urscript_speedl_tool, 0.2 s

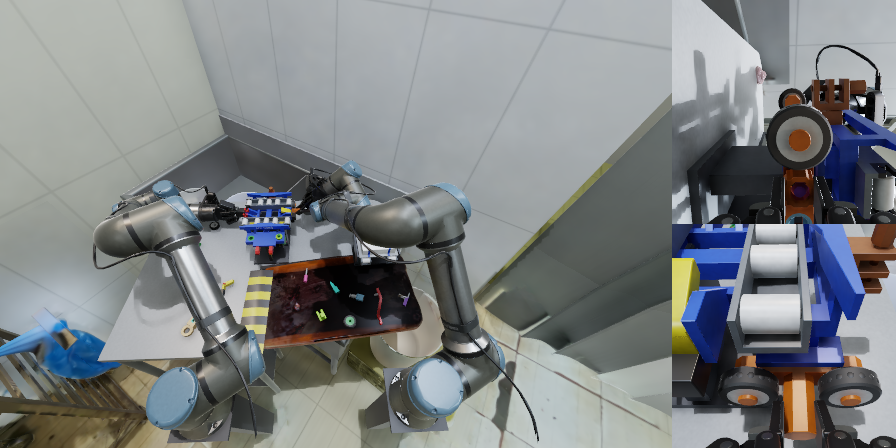R -142 850 770, -73 68 -5, -7 0 100, 23. L -377 855 758, 100 1 4, 1 -100 0, 22. Camera 951, 2 77 63, 100 -2 0

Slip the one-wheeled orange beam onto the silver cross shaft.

speedl(in_tool([0.000, 0.000, 0.000, 0.00, 0.00, 0.00]), a=5) # right
rq_move(255) # right
speedl(in_tool([0.000, -0.002, 0.035, 0.00, 0.00, 0.00]), a=5) # left
rq_move(255) # left
